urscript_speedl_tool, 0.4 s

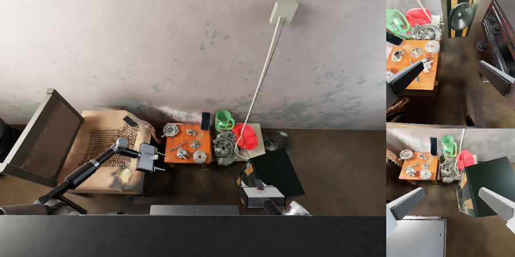R 280 831 195, 0 77 64, 100 -1 1, 82. L -189 972 352, 71 71 1, 1 0 -100, 82. Base. Camera 1239, -1 85 52, 100 1 0

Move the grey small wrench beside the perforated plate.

speedl(in_tool([0.000, 0.000, 0.000, 0.00, 0.00, 0.00]), a=5) # right
rq_move(0) # right
speedl(in_tool([0.000, 0.000, 0.000, 0.00, 0.00, 0.00]), a=5) # left
rq_move(0) # left
set_base([0.048, 0.013, -0.005])
